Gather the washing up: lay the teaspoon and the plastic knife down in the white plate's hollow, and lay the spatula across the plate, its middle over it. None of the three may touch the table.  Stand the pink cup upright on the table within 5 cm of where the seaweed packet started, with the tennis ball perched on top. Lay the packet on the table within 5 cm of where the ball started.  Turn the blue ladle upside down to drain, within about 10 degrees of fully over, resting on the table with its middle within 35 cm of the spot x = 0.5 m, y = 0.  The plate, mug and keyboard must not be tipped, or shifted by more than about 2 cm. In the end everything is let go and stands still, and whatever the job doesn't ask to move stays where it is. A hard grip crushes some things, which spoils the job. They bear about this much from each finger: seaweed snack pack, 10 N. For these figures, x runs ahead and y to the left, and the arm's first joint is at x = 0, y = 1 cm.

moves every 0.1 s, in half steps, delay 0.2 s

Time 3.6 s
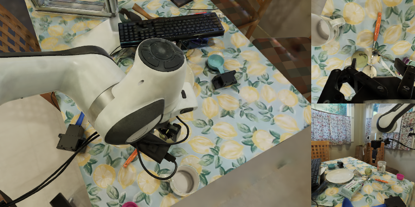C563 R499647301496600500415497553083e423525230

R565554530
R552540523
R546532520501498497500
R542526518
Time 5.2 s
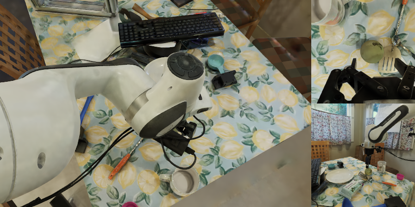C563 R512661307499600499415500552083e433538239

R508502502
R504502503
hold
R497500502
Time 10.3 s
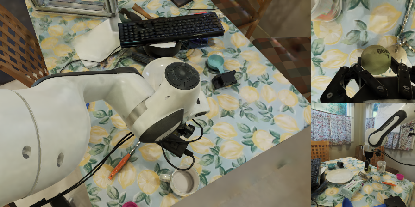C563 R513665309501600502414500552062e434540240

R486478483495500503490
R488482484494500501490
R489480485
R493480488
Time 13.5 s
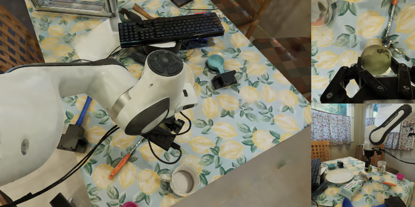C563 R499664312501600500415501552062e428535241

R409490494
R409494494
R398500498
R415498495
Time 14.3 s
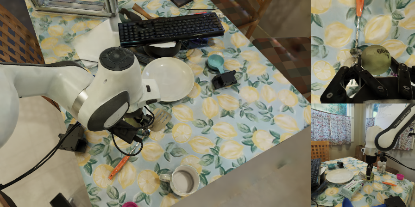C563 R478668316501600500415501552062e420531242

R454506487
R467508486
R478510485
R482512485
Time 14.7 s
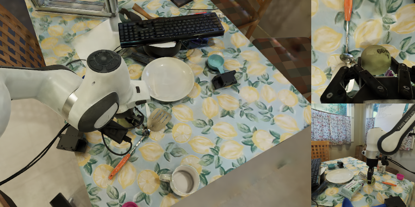C563 R473670317501600500415501552062e419531243

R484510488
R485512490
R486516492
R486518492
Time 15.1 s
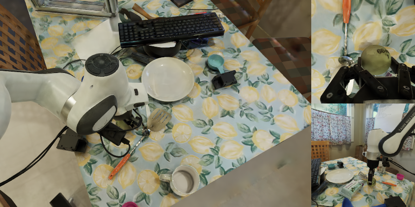C563 R472672316501600500415501552062e419531243

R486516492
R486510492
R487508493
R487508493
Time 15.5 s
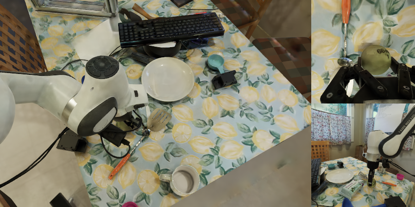C563 R472673316501600500415501552062e419532244

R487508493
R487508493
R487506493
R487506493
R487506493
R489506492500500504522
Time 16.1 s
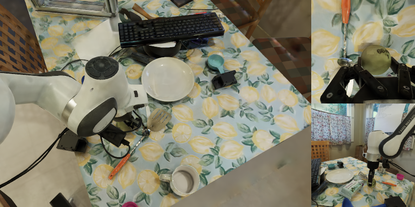C563 R472674316501600500415501552062e419532244

R489506492500500504522
R487506493500500504522
R490504494501500502515
R497498495501500502506
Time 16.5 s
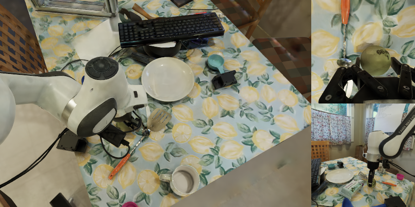C563 R471675316501600500414501552081e419532244

R501494497
R503492498
R502492499
R500492500
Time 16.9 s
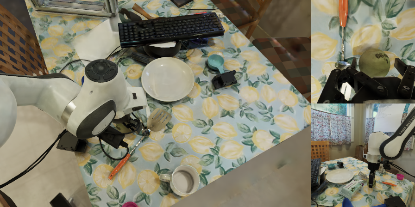C563 R471675315500600500415500552083e420532244

R498492501
R498492501
R497494499
R497466502
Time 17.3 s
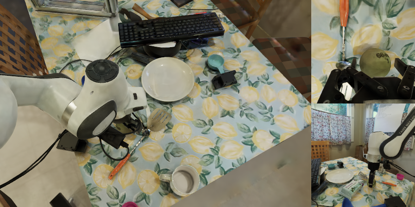C563 R471675315500600500415500552083e420532243

R497438504
R496436514498484501500
R494442522498468501500
R494464533498454501500
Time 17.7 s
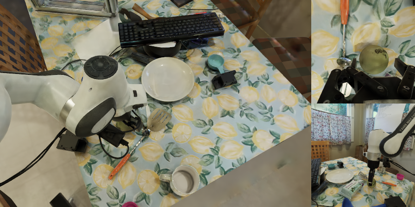C563 R471668317500600501413500549083e418530241

R497482543496448500500
R503496546496446500500
R508502551495446498500
R510510554495444498500
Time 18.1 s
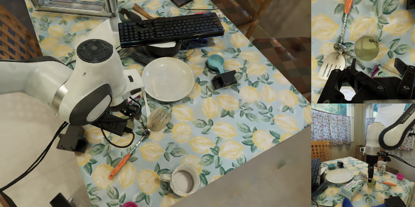C563 R469662323500600502404499526083e418528240

R512514555495444498500
R512518558496444500500
R513518557496444500500
R513518557496444500500
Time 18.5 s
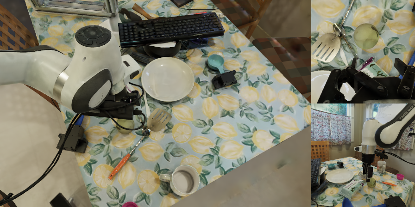C563 R468661329500600502400500502083e419530242

R513518557495444498500
R513520559495444498500
R512520562496444497500
R511522565497444499500
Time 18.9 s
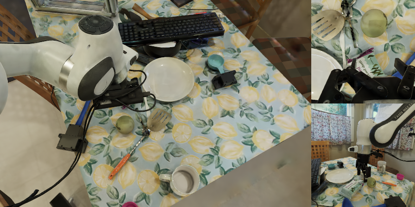C563 R468661338500600502404500471083e422535245

R512524562497444499500
R512530558496448500500
R512534555496450500500
R512532542496466500500
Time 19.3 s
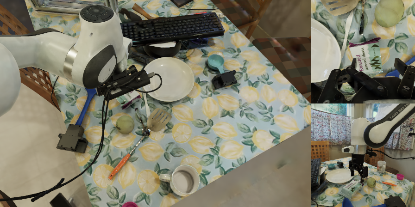C563 R468661345499600502416500446083e424539248

R512540530497480499500
R513544518496490497500
R511544512496494497500
R510542513496494497500
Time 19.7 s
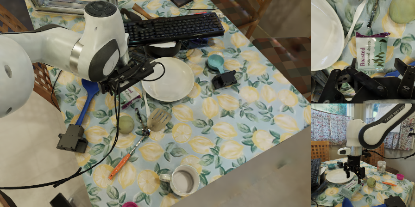C563 R468664348499600501421500438083e425543251

R508536514
R508534514
R508534514
R508536514
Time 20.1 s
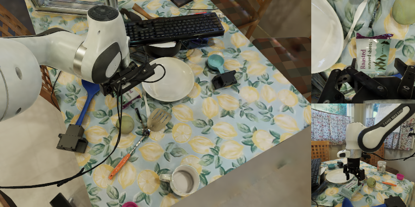C563 R468667348499600500422499437083e426545252

R508534514
R508530514
R508526514
R508522514
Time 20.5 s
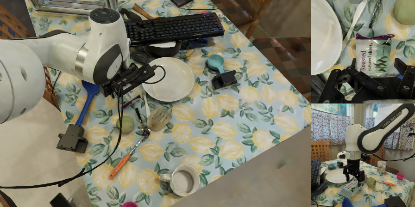C563 R468669348498600500422498437083e427546252

R508520514
R507518512
R503514510
R501508506
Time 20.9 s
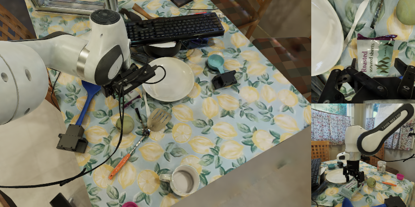C563 R469671349499600500423499436083e427548253

R500502504
hold
R502496499
R500496496
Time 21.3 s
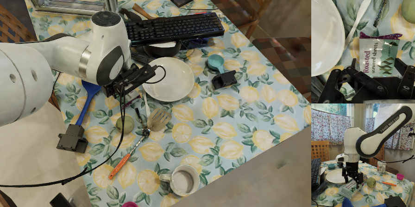C563 R469672350500600500423500436083e427549254

R502498495
R501498493
R501498493
R499498494
R499498494
R497498495
R498498497
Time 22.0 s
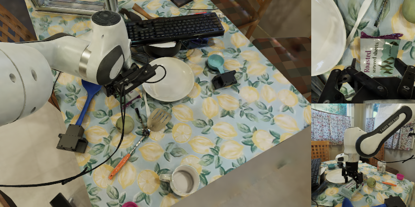C563 R470672350500600500423500436083e427549254

R498498497
R498498497
R498498497
R498498497
R498498497
R498498497
R498498497
R495496496501506502500
R492496498501510502500
R492496498501508502500
R494498501501506502500
R496498500
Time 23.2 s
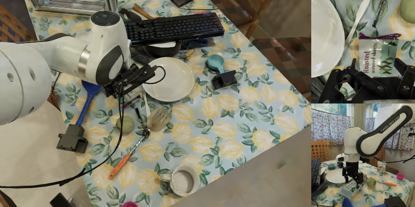C563 R469671350500600499421500439083e427549254

hold
hold
hold
R497500504
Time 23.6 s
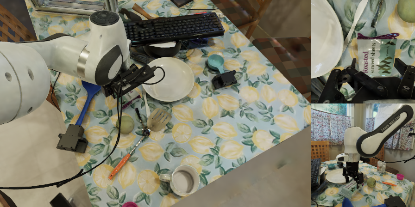C563 R469671349500600499421500439083e427549254

R497500504
hold
hold
hold
hold
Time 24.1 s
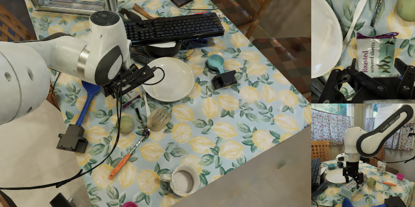C563 R468671350499600500420499440083e427548254

hold
R498504501
R498508501
R498512501
R498516501
R499518503
R499520503
R500522504
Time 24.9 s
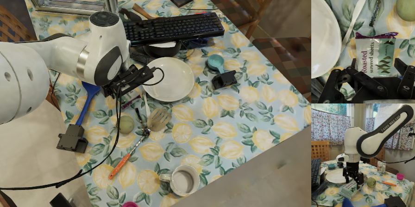C563 R468672349499600499420499440083e427549254

R503524505
R503526505
R502528508
R502530508
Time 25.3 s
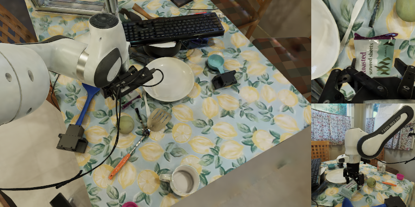C563 R468673349499600499420499440083e427549254

R503530510
R503530510
R503528510
R504526511
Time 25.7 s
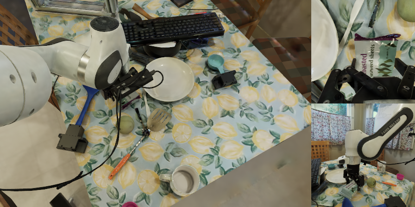C563 R468675348499600499420499440083e427550255

R504526511
R504522511
R504520511
R504516511
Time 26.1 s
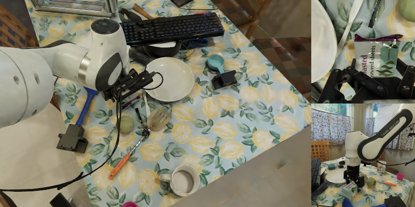C563 R467677348499600499420499440083e427550255

R504516511
R504514511
R506514510
R506510510
R505506509
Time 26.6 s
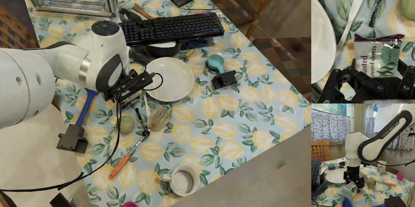C563 R467678349499600500420499440083e427551255

R504502507
R502498503
hold
hold
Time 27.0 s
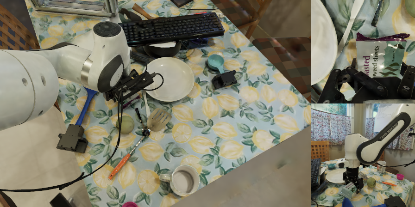C563 R468679350499600500420500440083e428553256

R500498496
R500498496
R500498496
R500498496
R500498496
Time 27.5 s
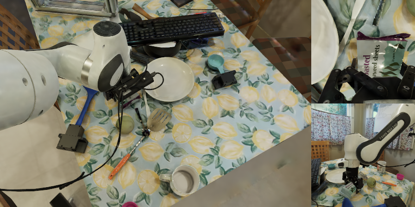C563 R468679350500600500420500440083e428553256

R498498497
R498498497
R498498497
R498498497
R498498497
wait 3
R499498498500502500493
R499498498500502500493
R499498498500502500494
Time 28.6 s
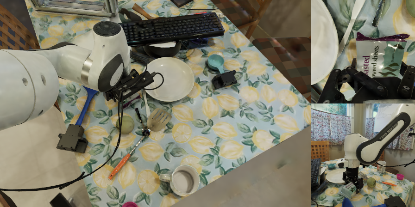C563 R468679350500600500420500440082e428553256

hold
hold
hold
hold
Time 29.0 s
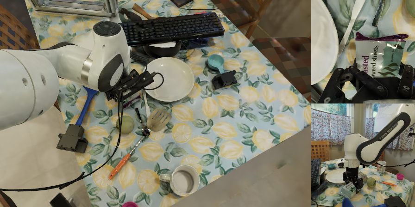C563 R468679350500600500420500440076e428553256

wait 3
R499488498
R499476498
R499456498
R499438498
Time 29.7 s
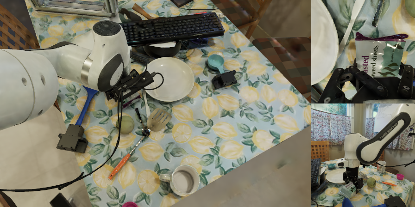C563 R468677350500600500420500440076e427551255

R496430497
R495426496
R495450496
R495474496
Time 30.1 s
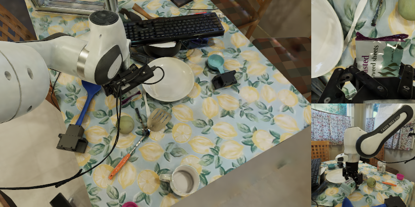C563 R469668350501600500420500440076e426548254

R495494496
R495506498
R496506500
R497504502
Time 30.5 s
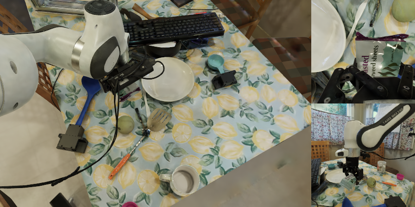C563 R469665349501600499420500440076e425545252

R498502505
R498500505
R498500505
R500500504
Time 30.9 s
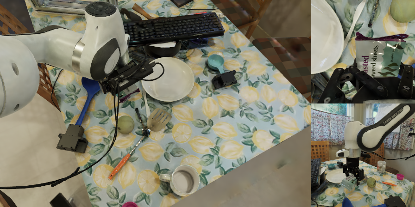C563 R468665349500600499420499441076e425545252

R500500504
R503500505
R503500505
R502502503
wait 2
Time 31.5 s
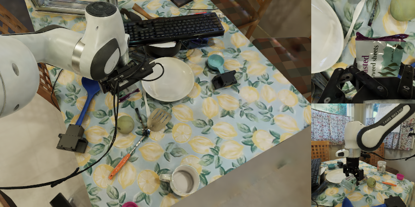C563 R468665349499600500419499441076e425545252

hold
hold
R512484489500508500500
R523466476500516500500
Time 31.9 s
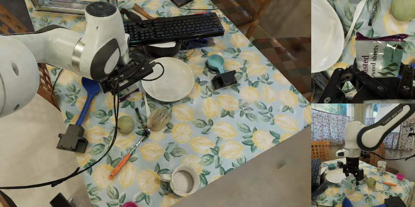C563 R468665350499600500420500440076e426545252

R538458458500530500500
R549454440499544498500
R555460423496552497500
R555464414496556497500
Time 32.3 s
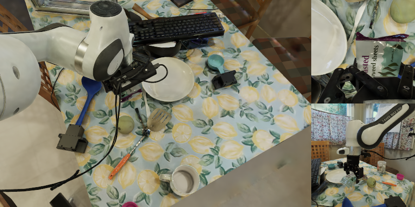C563 R474661346499600502413500451076e426542249

R554472412496558497500
R552476413497558499500
R550480417497558499500
R549482420497558499500
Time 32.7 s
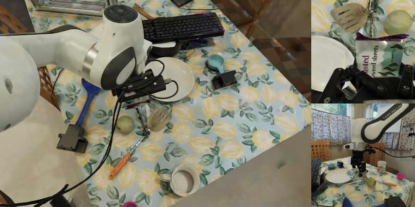C563 R483658336499600501404499473076e427539245

R548486422497558499500
R549488424499558498500
R549492424499558498500
R549494424499560498500
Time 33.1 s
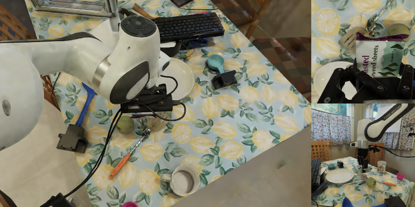C563 R493657325499600501400499504076e428536241

R549496424497560499500
R549498424497558499500
R551502423497558499500
R553508422499558498500
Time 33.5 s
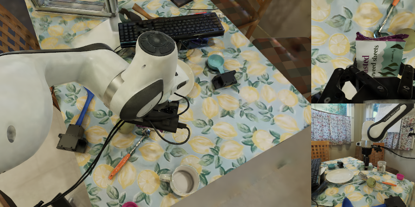C563 R501658316499600501404499528076e430535239

R551512423499560498500
R550518426497560499500
R541530438497552499500
R536542450497544499500
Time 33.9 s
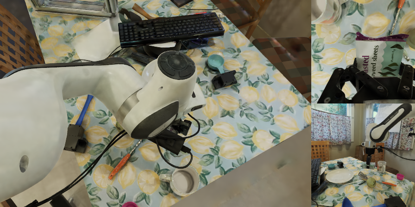C563 R510660304499600501417499556076e432535237

R524558468497530499500
R515566482497518499500
R509564492497510499500
R506544499499508498500
